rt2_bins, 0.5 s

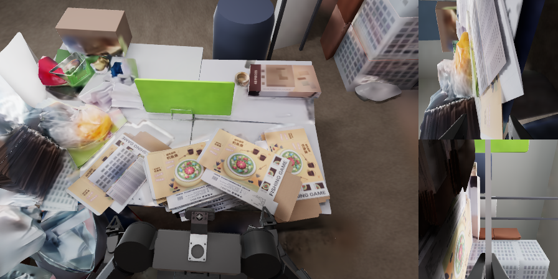R 260 -308 140, 99 16 0, 0 1 100, 4. L 185 463 52, 94 24 -24, -23 -6 -97, 33. Camera -101 -35 1410, 51 2 -86, 5 -100 1

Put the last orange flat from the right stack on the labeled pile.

0 154 161 127 128 126 175 255 128 128 128 128 128 128 169
